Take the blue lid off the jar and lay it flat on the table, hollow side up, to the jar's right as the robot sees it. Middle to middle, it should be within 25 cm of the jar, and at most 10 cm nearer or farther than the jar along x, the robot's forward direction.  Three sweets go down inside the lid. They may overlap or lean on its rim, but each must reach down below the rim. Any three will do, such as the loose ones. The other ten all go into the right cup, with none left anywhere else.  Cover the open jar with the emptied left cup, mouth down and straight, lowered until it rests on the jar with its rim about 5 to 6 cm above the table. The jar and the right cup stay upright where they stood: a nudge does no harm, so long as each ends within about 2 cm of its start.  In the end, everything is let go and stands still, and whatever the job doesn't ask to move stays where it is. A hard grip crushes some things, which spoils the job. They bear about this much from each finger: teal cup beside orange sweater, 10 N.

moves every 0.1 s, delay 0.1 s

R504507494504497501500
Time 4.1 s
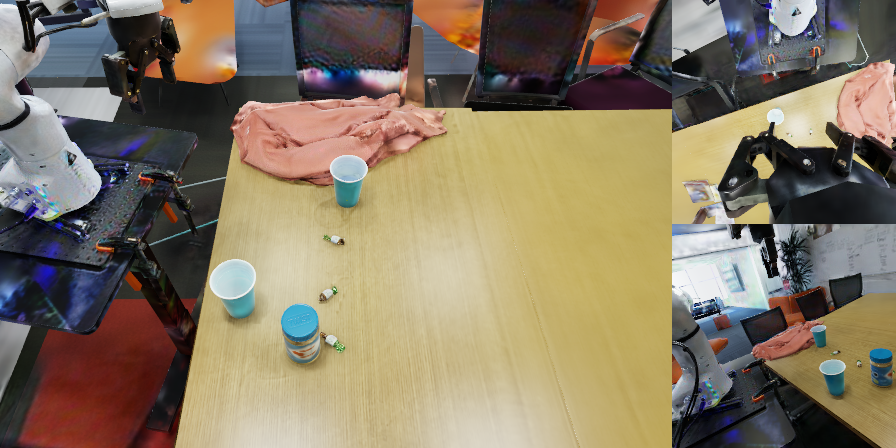C551 R428615411494600498532504595086e316536442

R508515487508495502500
R516530474519488504500
R525542464529482506500
R533549457538477503500
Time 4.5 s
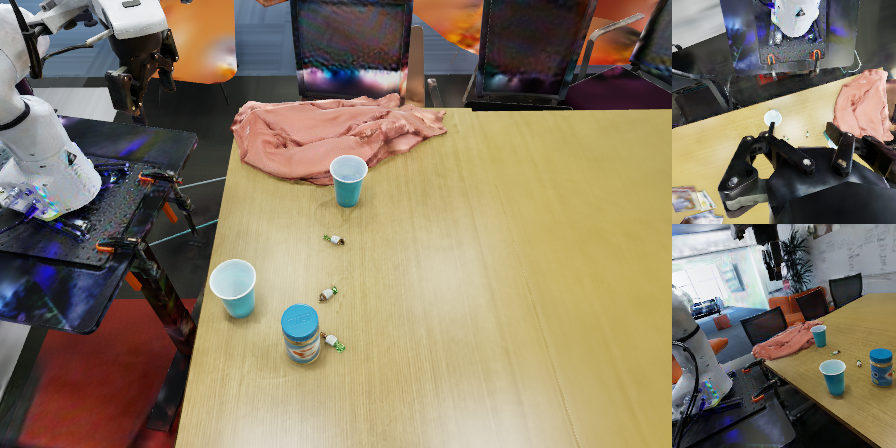C551 R428620408492599507525495597086e322534439

R540552452542475500500
R543553449543476492500
R542552448542477486500
R542551447539480478500
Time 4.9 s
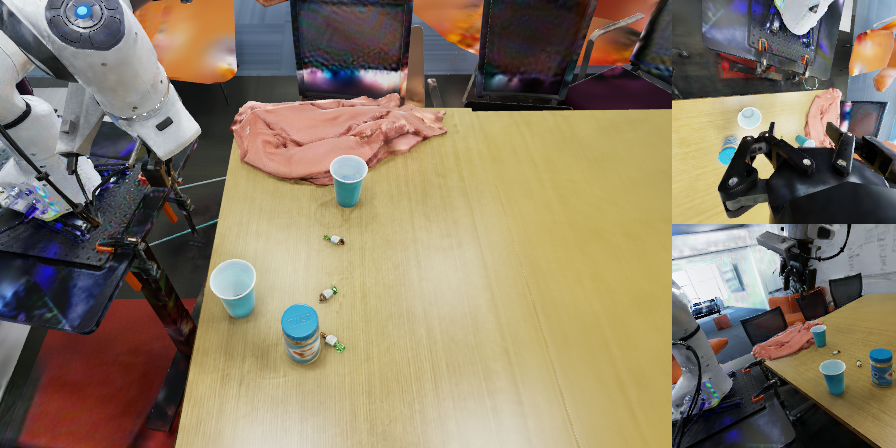C551 R435635396492588546502453589086e348530426

R542551446537482472500
R541553444533486465500
R540554443531490461500
R539554443525494456500
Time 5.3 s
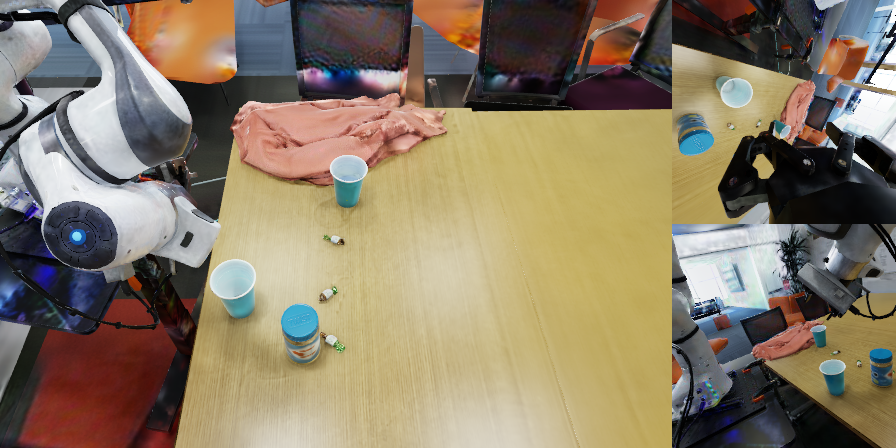C551 R445649383507565575472429564086e380540412

R538553444521498452500
R538552445515502450500
R537549446511505448500
R536547446505509448500
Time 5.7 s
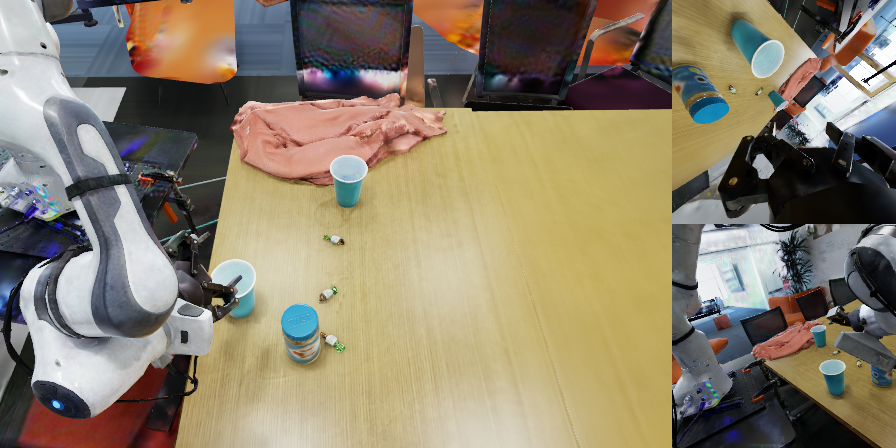C551 R455666368534540585441439552086e394560391

R536546447501511447500
R533548449497514450500
R532550450494516452500
R525552460494513462500
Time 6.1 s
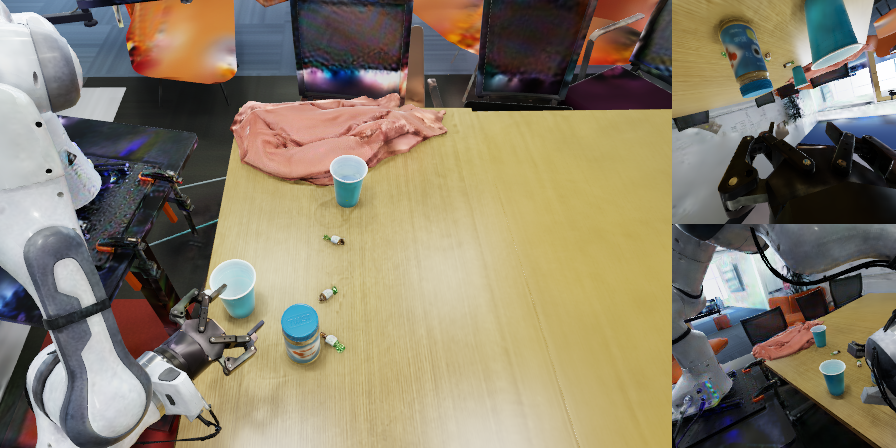C551 R464681354560516578427473562086e393582375

R520553468494510470500
R514542479496505481500
R511530485497501488500
R508515489498499492500
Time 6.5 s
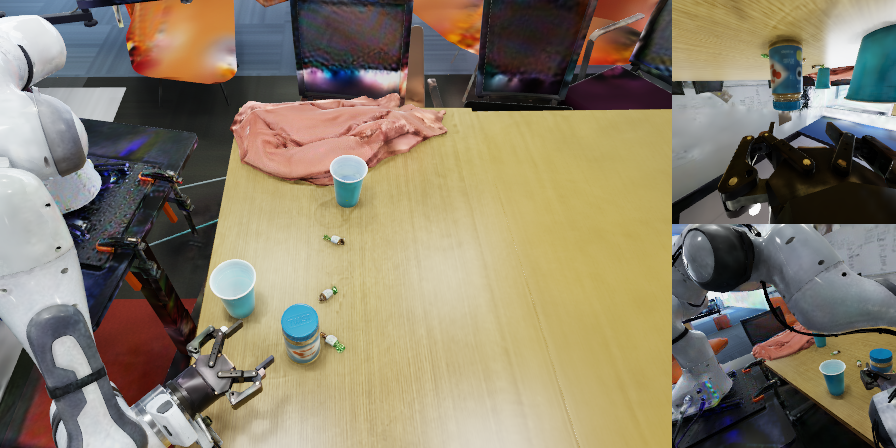C551 R468698347572503569431495572086e390601366

R507503491498499494500
R505497492499499495500
R503495493500499496500
R502495494500499496500
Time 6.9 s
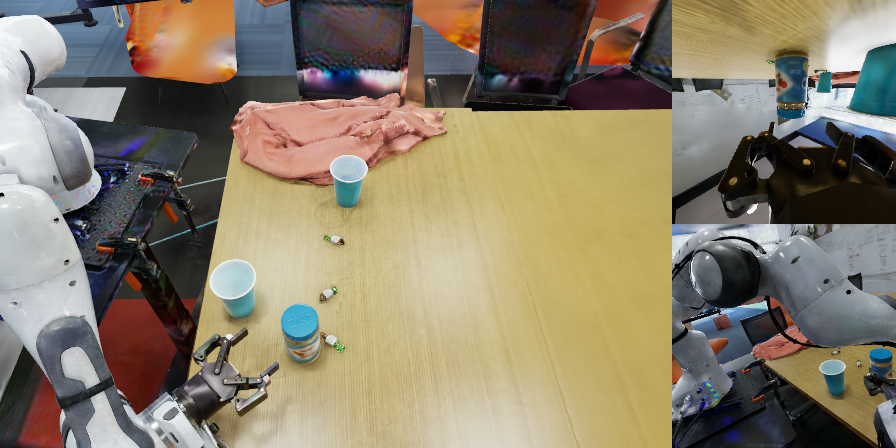C551 R470701346572503569431498572086e390607366

R501496495501499496500
R500498496501500497500
R500499498
hold
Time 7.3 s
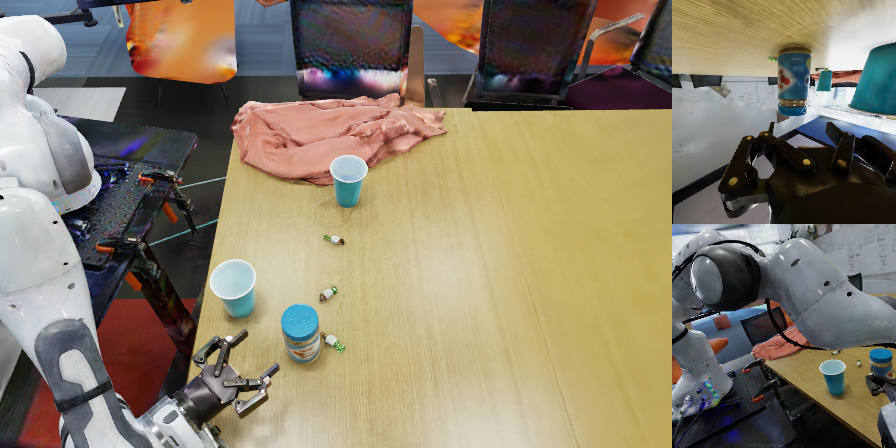C551 R470700345572501570430500572086e389608365

hold
hold
hold
hold
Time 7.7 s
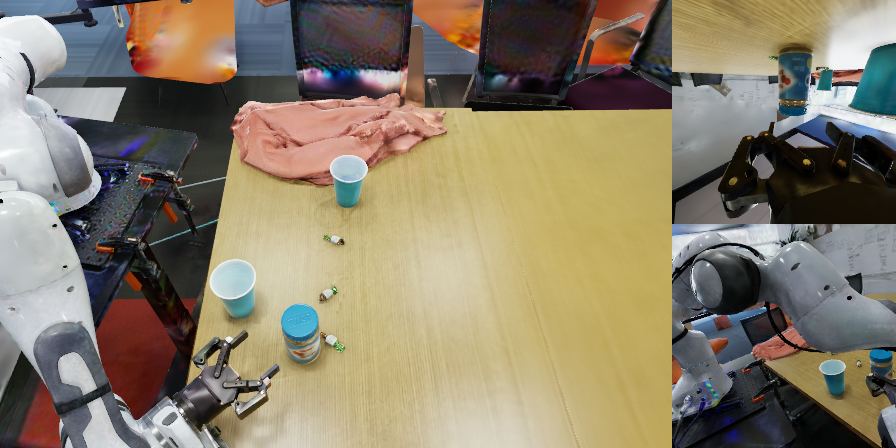C551 R470700344572499570430500572086e389609365

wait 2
R506501505
R512502510
R522505519
R531508526
R535511532
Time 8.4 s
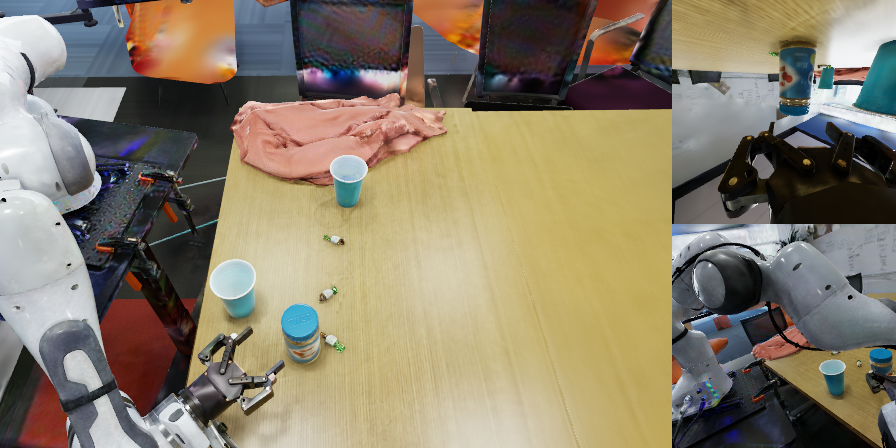C551 R473699347571497570430500571086e390610366

R536511534498500503500
R530510531498501503500
R525507526498501503500
R516506518498502502500
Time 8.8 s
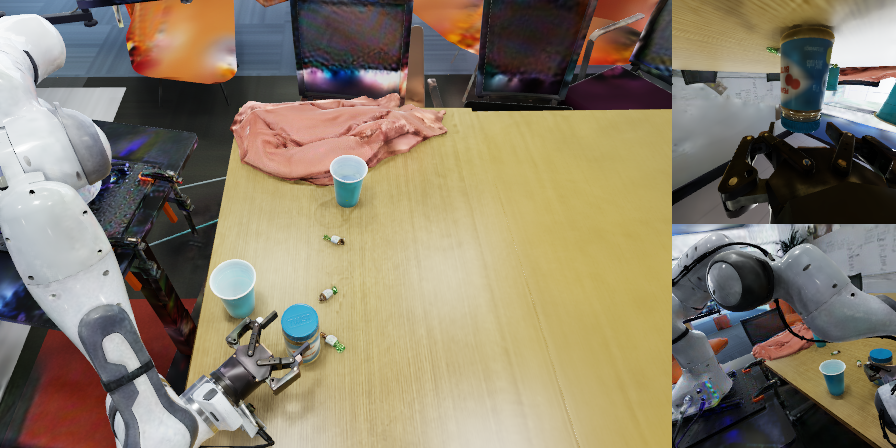C551 R484700356570497571429500570086e395610369

R510504512497502502500
R504504507497502502500
R501503504497502503500
R501503503498502503500
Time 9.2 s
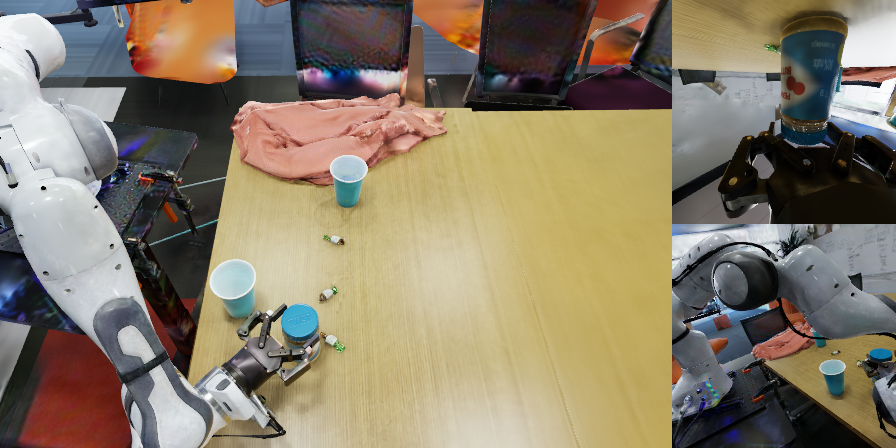C551 R488701359570497571429500570086e397610370

R501503503498502503500
R501502503498502503463
R500502503498502503463
R500501504498501503466
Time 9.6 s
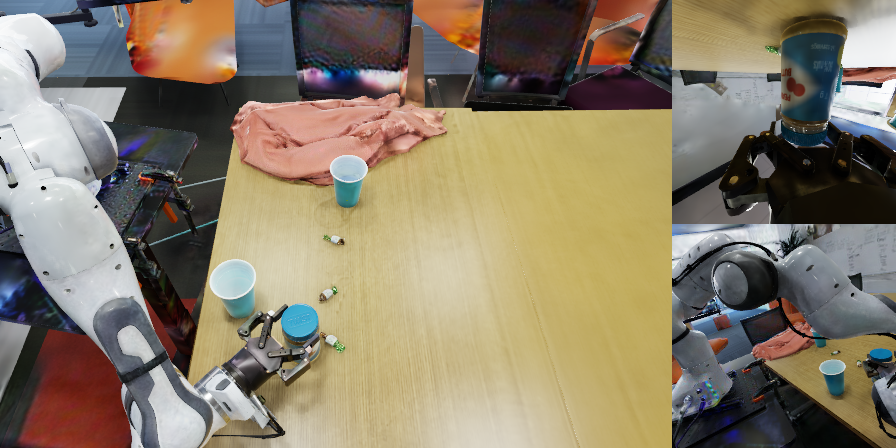C551 R488702359571497570430500571078e397609370

R500500503498501502475
R501496502498500501479
R500492501499500501479
R500482501500500500479
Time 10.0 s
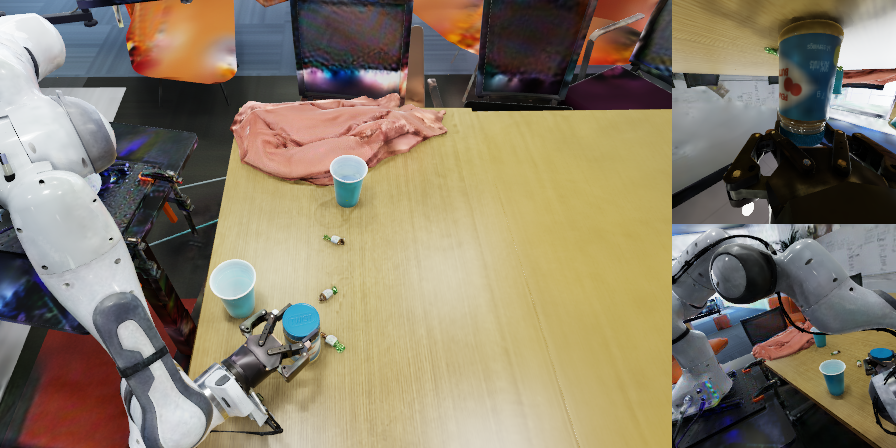C551 R488701360572500570430500572070e397606371

R500473501
R503477491506501505490
R507483481512502511490
R510494471527505524490
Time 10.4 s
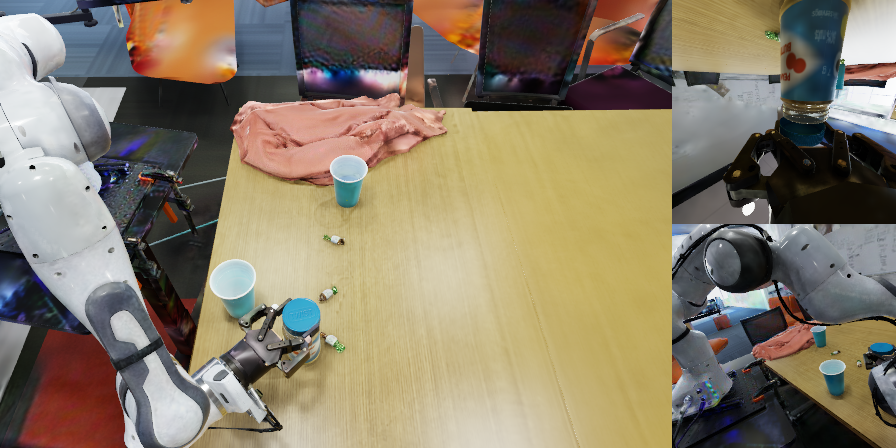C551 R489695359572500569431498572070e397601371

R511503465540507535490e491517491
R511507461549509542490
R512507458555510546490
R513508458555510545490
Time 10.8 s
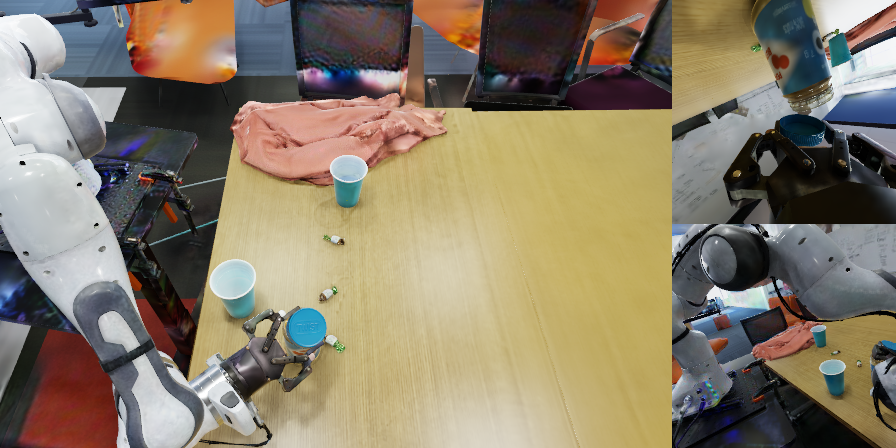C551 R491694351577503563446450568070e396600370

R511507468542507533490
R512509468544508534490
R512516468549509538490
R513522467553511541490
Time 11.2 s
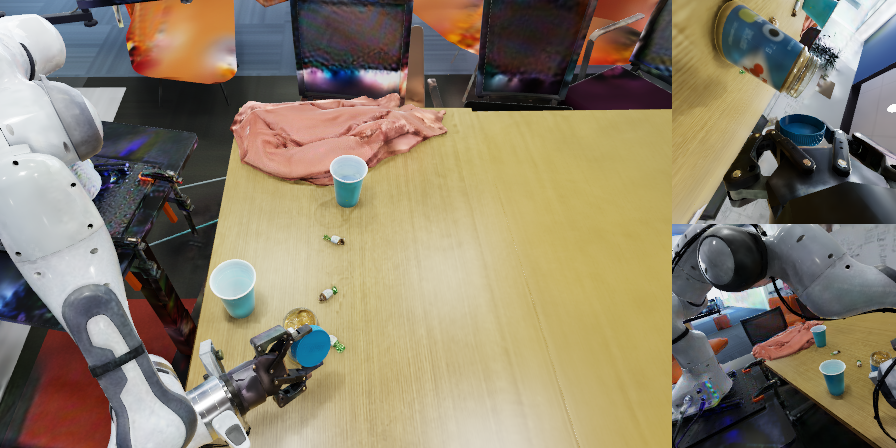C551 R494695342582507557481410538070e395600370

R510521474542509532490
R509528478545512531490
R509534480550516533490
R509540481557520537490
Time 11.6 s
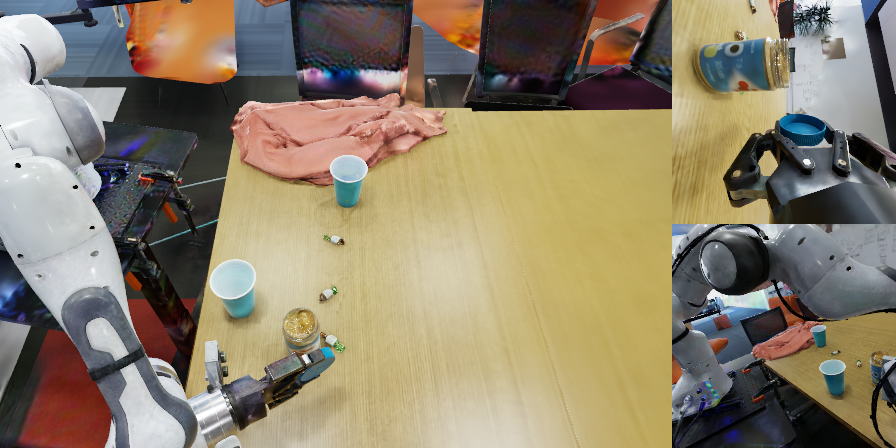C551 R496699335586513550518402494070e395602370

R510542483560522539490
R509542485561523540490
R509541486562523540490
R508541488558522537490
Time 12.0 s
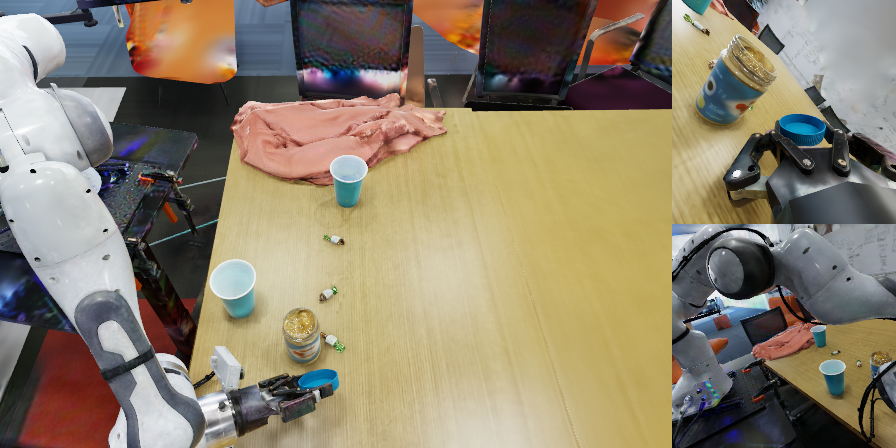C551 R497710331589522539544436437070e397604371

R507541489554521534490
R506540490540515525490
R505539492527510516490
R504536494516504509490
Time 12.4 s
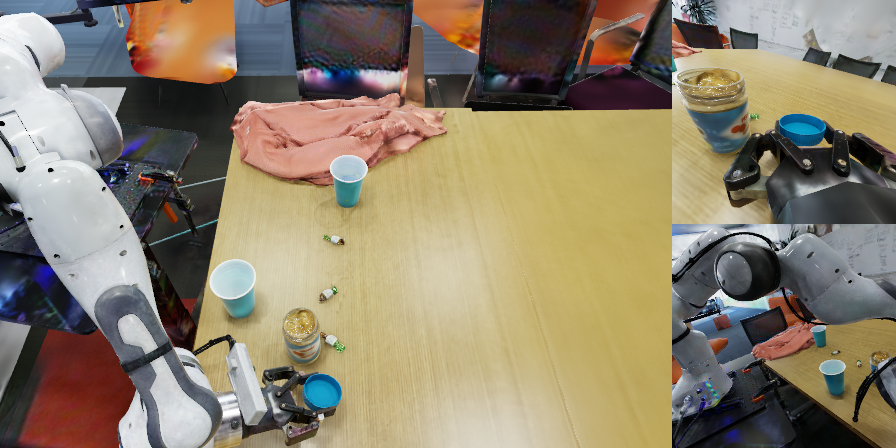C551 R498719329588533534540487409070e400607372

R503533495510502504490
R504527495506500502490
R504522495504499501490
R504516494503499501490
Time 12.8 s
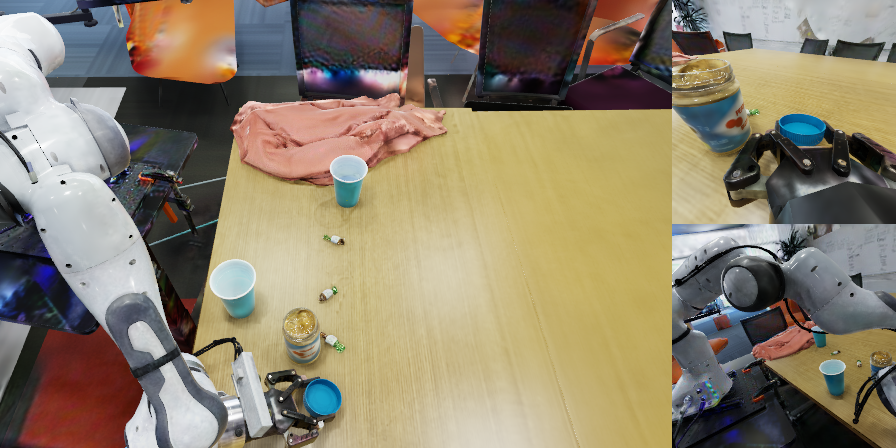C551 R498726329587534534537497407070e400612373

R504512495503499501490
R503510495503499501490
R503510496503499501490
R503510497503499501490
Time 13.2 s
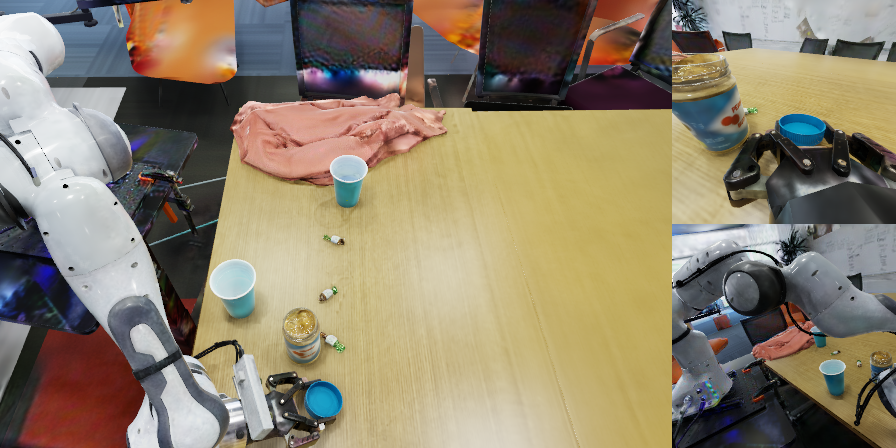C551 R499726329588534534537497407070e400614373

R502510497503499501490
R503509497503498500490
R504503497
R505499496
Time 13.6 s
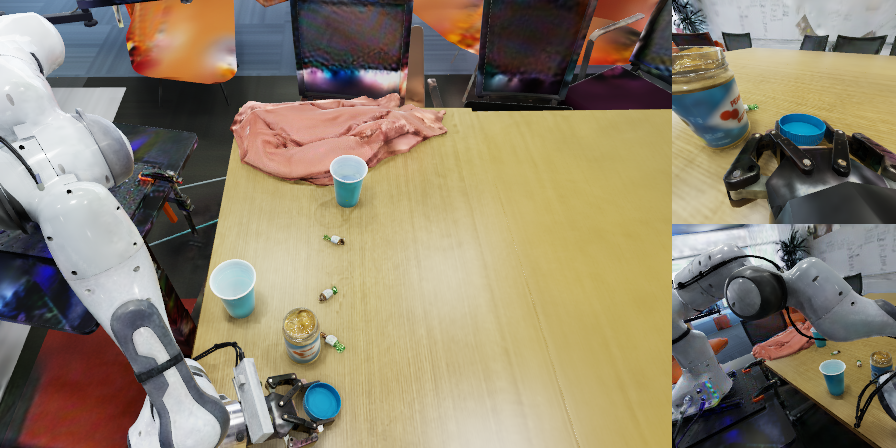C551 R498729329587535535537501407070e400617373

R504498496
R503498497
R501497498
R500497499
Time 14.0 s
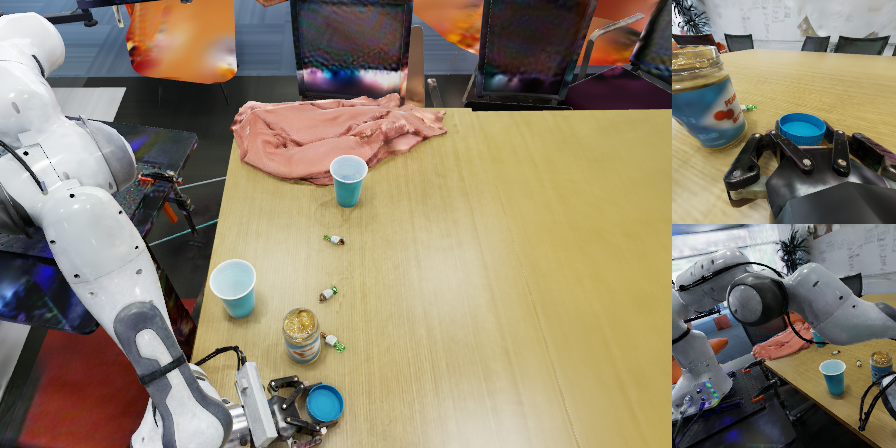C551 R499730328587534536538501408070e400620373

R499497499
R499497499
R499497499
R499497499
R500497500
R500497500
R500497500
R500497500
R500497500500501500514
R500497500500501500511
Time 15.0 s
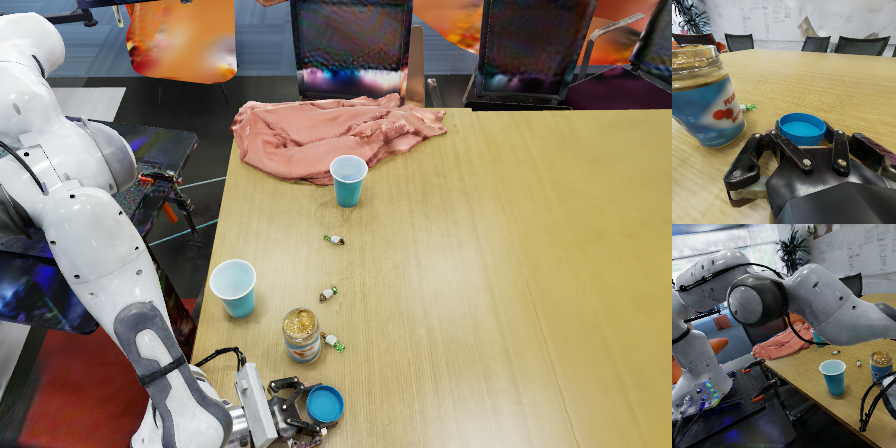C551 R499730328587534536539500408070e399620373

R500497500500501500511
R500497500500501500505
R500490500
R500484500
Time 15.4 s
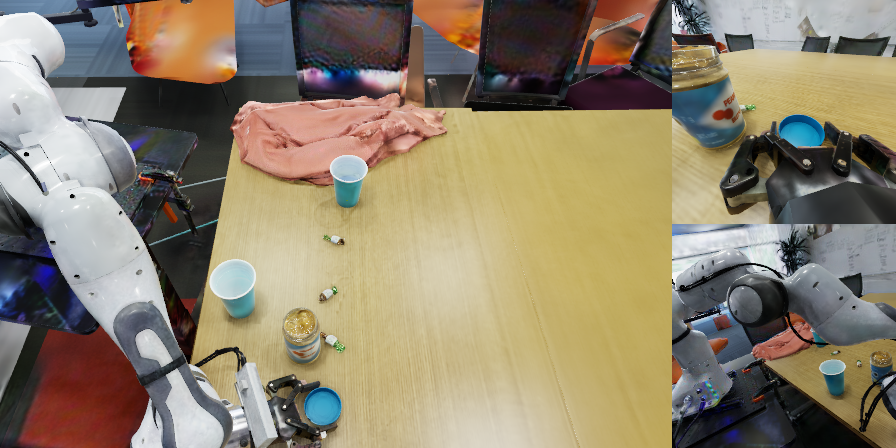C551 R499729328587534536539500408081e400619373

R499459504
R499437508500500501500
R498419515496499507500
R497409522492497513500
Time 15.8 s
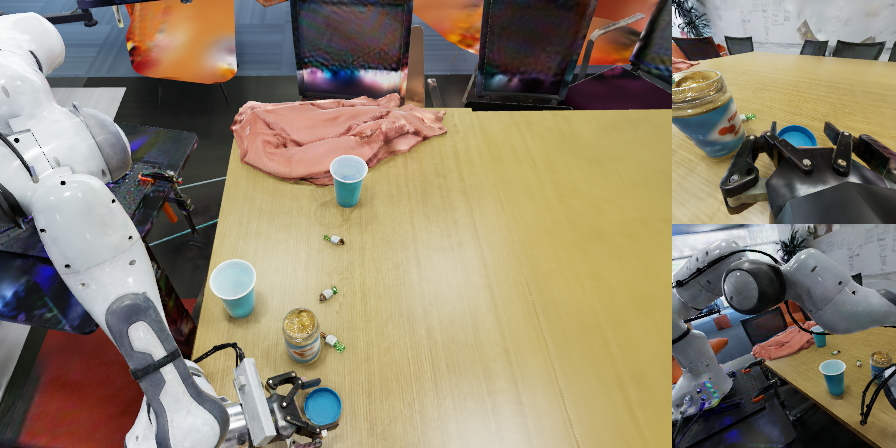C551 R500719326587534536538499408081e400610374

R493414536487495523460
R490421548484494530460
R488447569482494533463
R486471585481495533472
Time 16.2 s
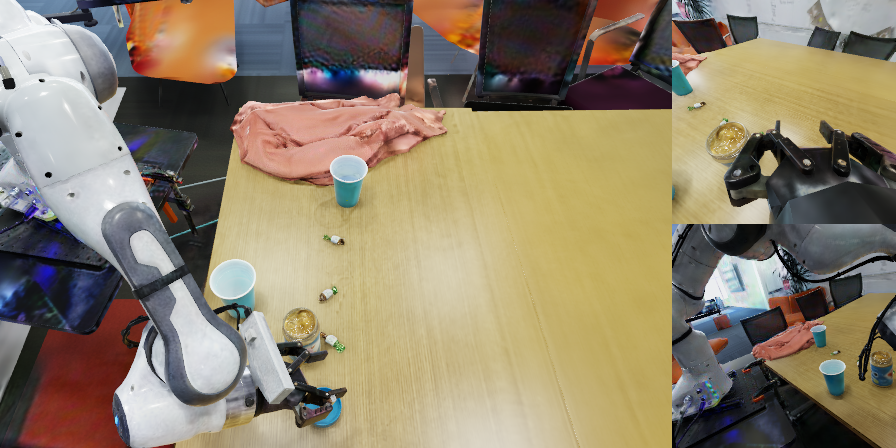C551 R502694333577553536545496411065e403582384

R483492595480495533481
R481503597480494533490
R481504593480494532500
R484501588480494531500
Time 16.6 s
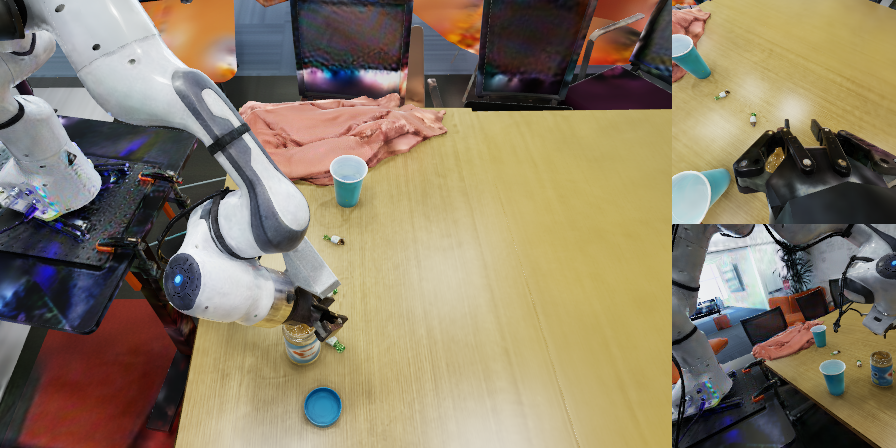C551 R502690360552581529553496415041e407563407

R486515575479494529500
R488531564479494529500e518506562
R490549543480494527500e528528552
R494563524480494525500
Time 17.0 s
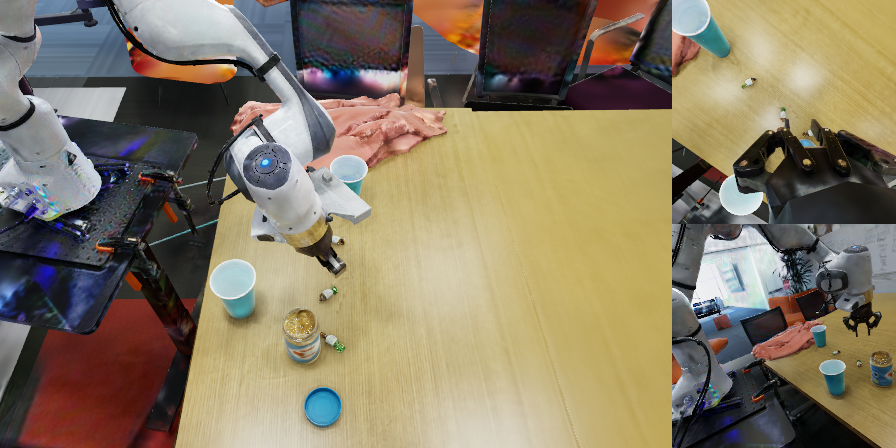C551 R499695386521597516561500421041e411559427

R499558506484496518500
R505549497489497512500
R509531494493498506500
R510516493496498503500
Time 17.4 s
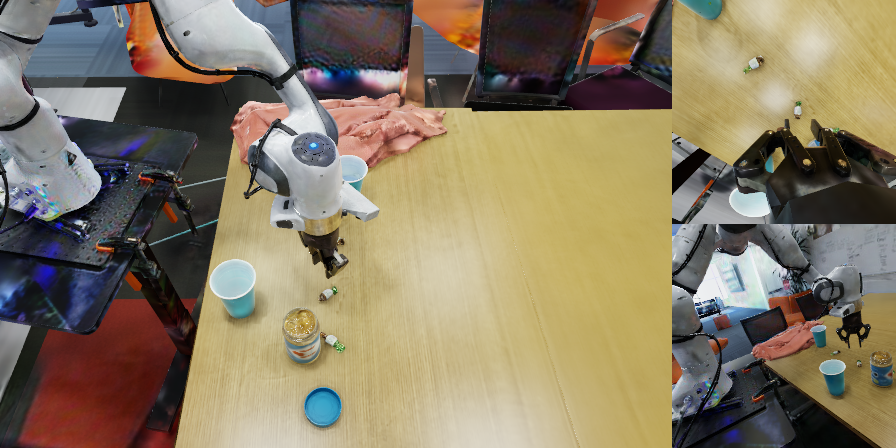C551 R495710392502600502564500423041e418568437

R510505495
R509501498
R508501500
R507502501
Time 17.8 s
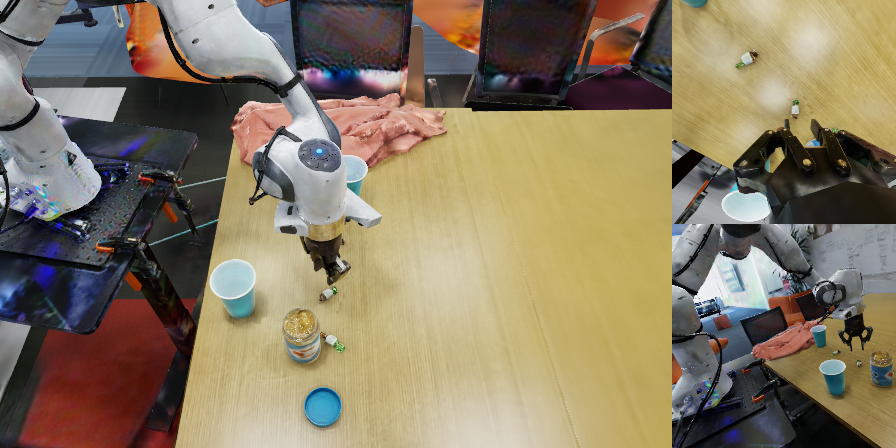C551 R496712390501600500564499423041e420571437

R506503501
R504503501
R502503500
R501502499
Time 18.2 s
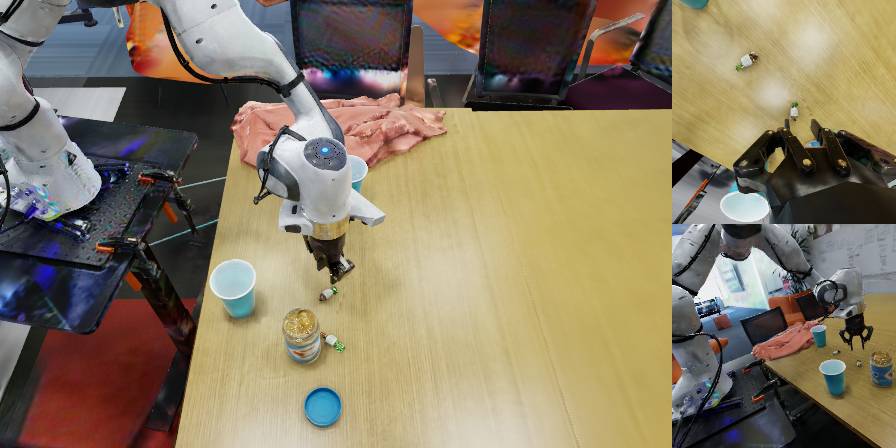C551 R497712391500600500565499424041e421572438

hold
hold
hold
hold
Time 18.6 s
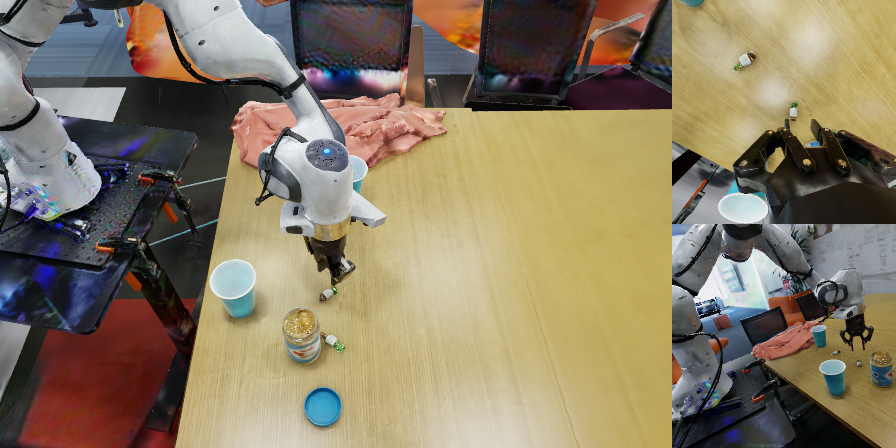C551 R498713390500600499565499424041e421573438

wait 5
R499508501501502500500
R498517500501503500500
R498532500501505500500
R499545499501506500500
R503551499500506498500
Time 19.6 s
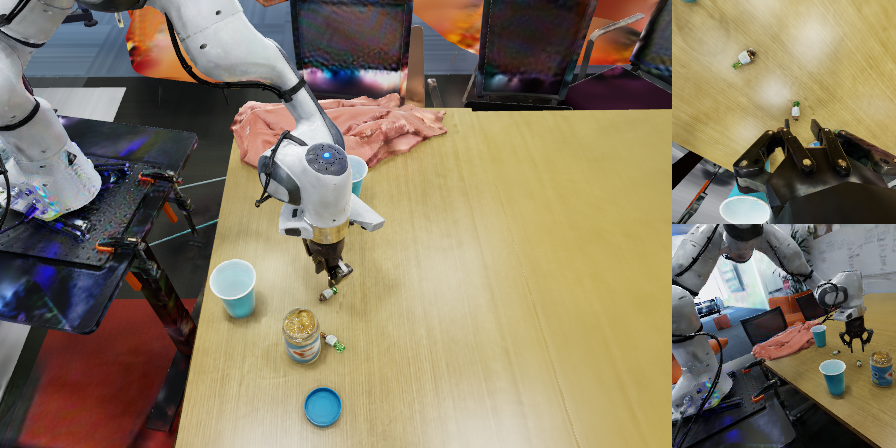C551 R496716391498600500563501422041e422575438

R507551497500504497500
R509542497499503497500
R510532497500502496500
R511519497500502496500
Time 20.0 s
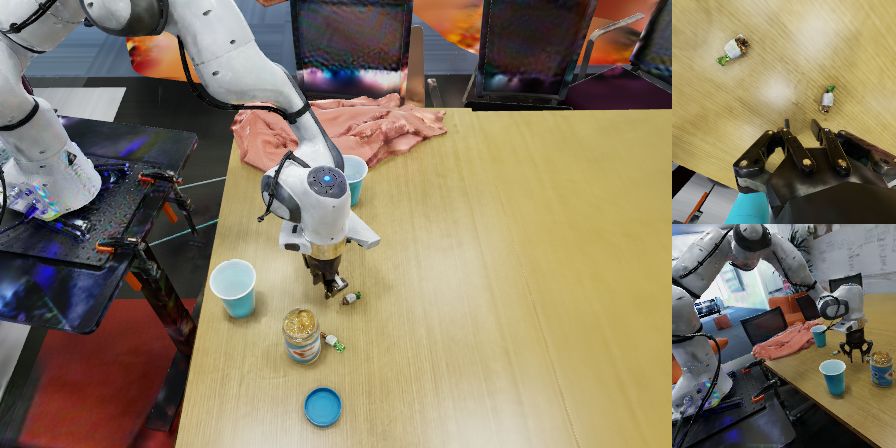C551 R494729391496600500560502420041e425583437

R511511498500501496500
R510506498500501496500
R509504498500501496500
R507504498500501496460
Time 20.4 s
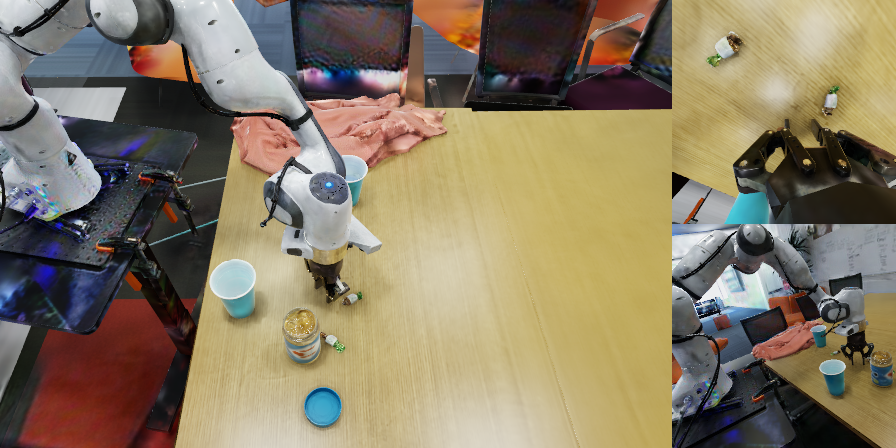C551 R495731390497600500560502420041e426586436

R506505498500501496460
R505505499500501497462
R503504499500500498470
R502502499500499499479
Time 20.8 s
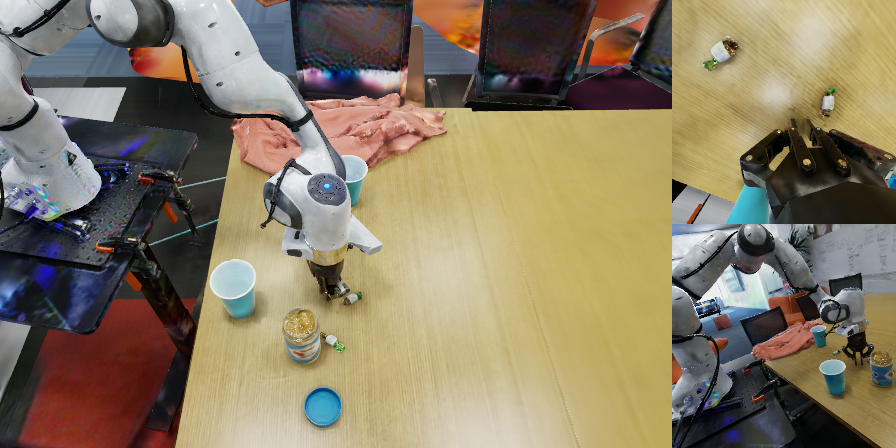C551 R496732390499600500559500419016e427586436

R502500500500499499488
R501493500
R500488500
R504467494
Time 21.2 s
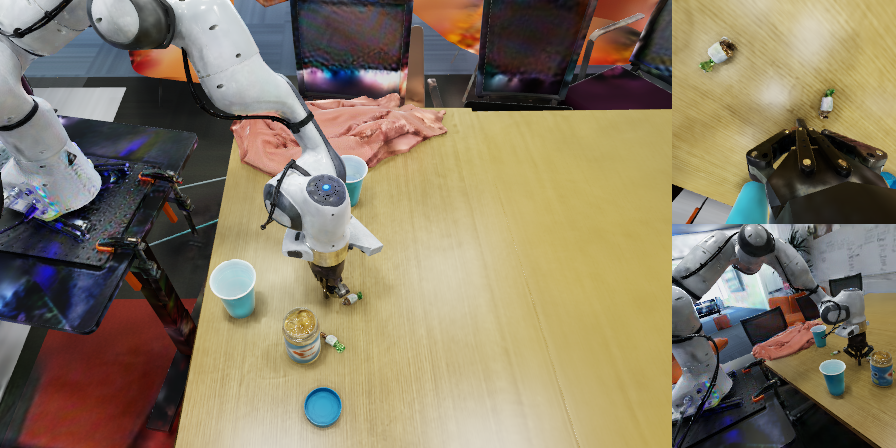C551 R497732390500600500559499419000e427586435

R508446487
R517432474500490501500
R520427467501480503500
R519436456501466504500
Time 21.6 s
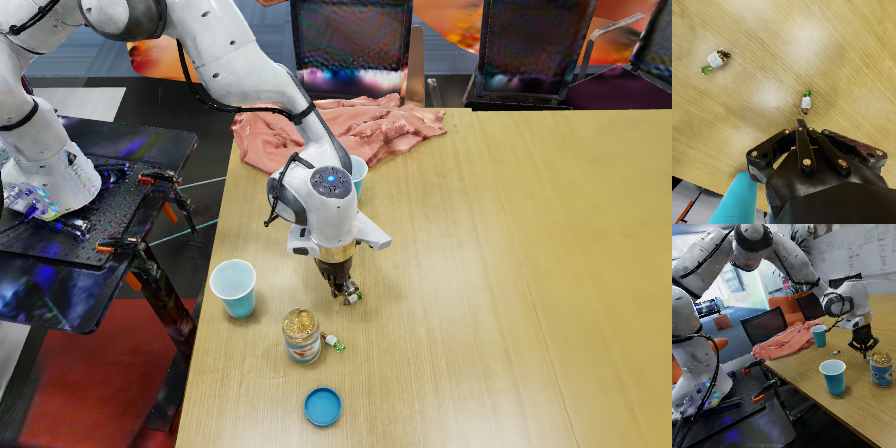C551 R503721384503600498563497422000e425583434

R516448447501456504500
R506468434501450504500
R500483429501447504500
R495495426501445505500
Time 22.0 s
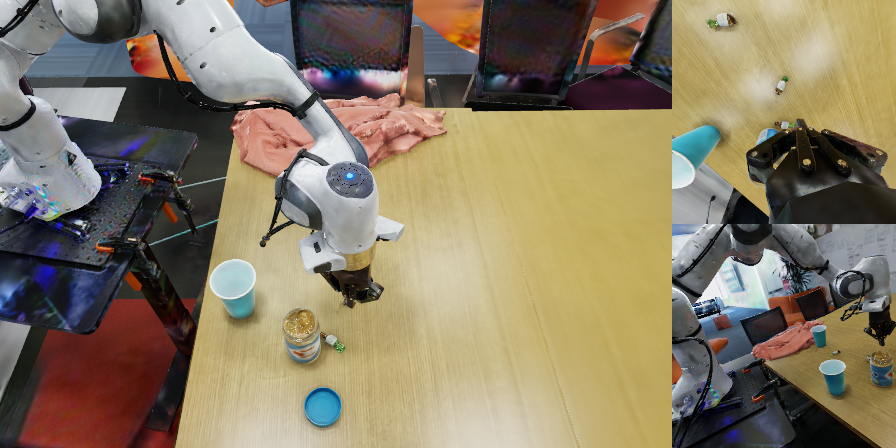C551 R509706367504600499590496456000e423580424

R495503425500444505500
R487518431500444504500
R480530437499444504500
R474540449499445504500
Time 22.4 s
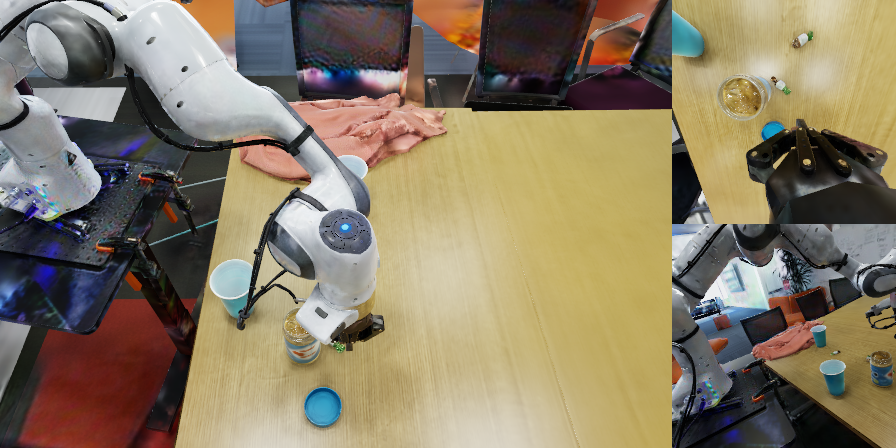C551 R506707344504600500599496510000e421585408

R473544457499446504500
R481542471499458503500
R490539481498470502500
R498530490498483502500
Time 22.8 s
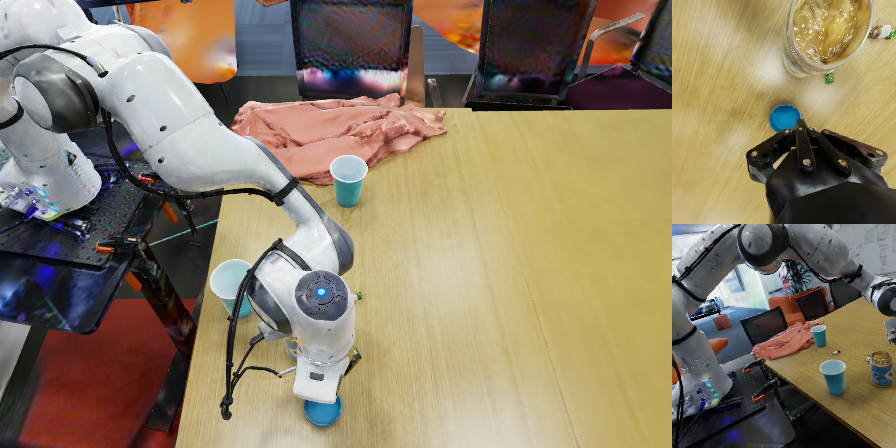C551 R497719331502600502583497555000e418594397

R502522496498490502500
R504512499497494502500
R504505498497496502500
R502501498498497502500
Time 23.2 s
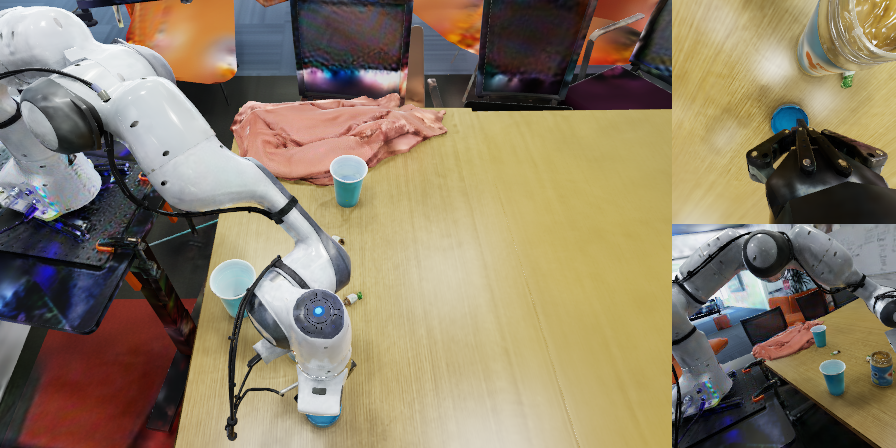C551 R497726330502600502578497563000e418600394

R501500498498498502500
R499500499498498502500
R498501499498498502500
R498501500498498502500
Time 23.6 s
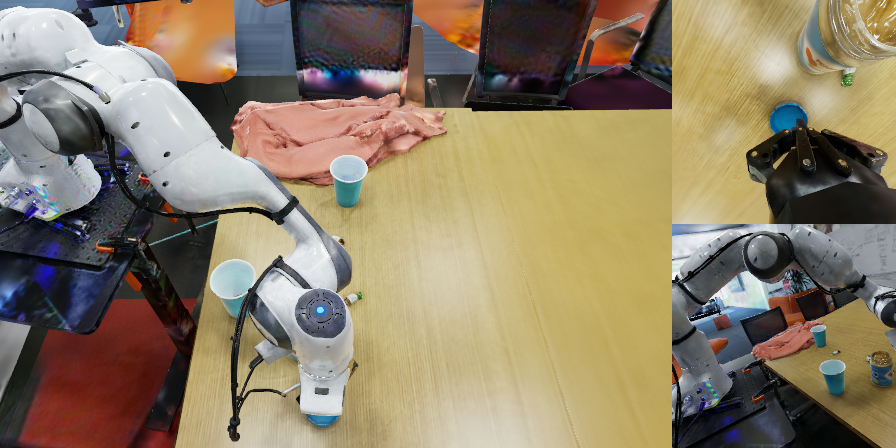C551 R498726329502600502577498564000e418601394

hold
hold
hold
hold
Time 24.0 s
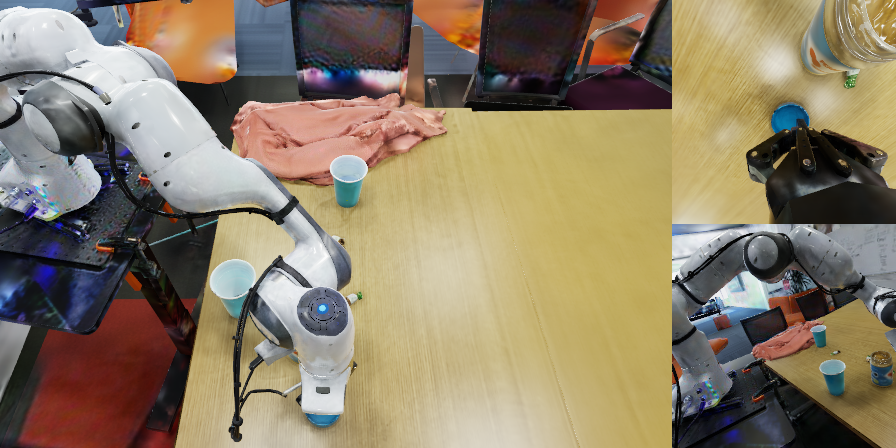C551 R497726329500600501576499566000e418601394

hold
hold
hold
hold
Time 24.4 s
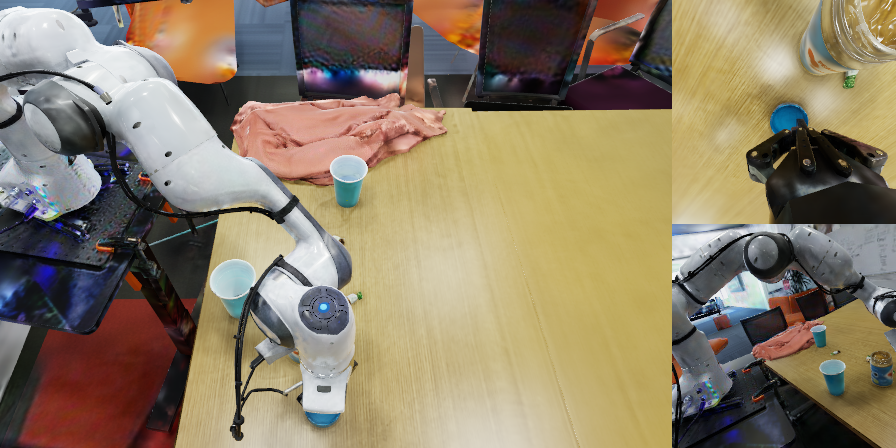C551 R498726329500600501575499566000e418601394

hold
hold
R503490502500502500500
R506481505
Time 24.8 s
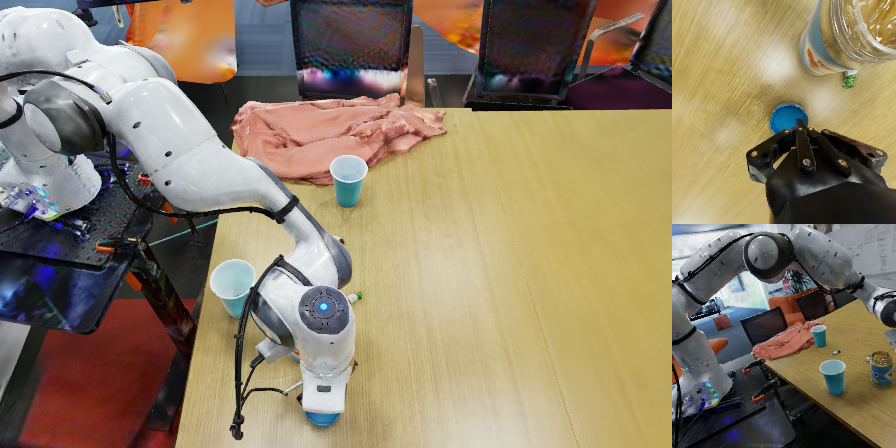C551 R498726329500600500576499565000e418601395

R522476518500515500500
R535473531501527501500
R540475547502539501540
R540479557503546501540
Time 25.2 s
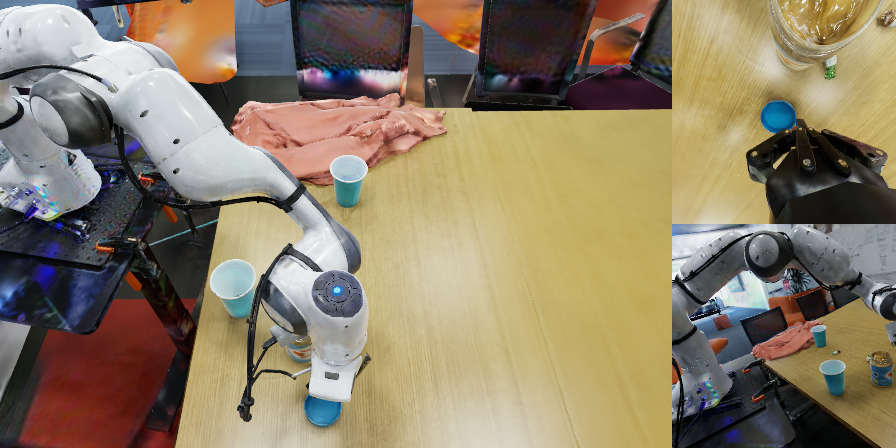C551 R505721333501600498586500551001e420600398

R531484563503551500539
R521486565503553501531
R512486567503555501522
R505485568504555501514
